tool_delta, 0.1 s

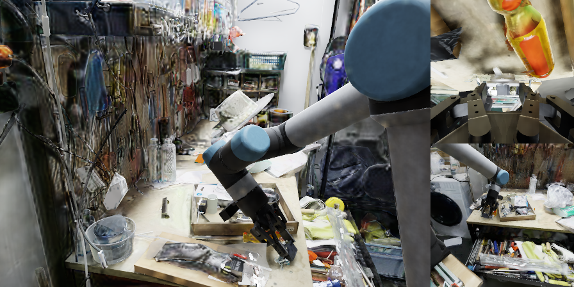R 182 475 612, 62 70 -36, 50 0 87, 45. Camera 513, 1 33 94, 100 -2 0

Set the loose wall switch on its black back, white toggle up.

R492499493499505499460
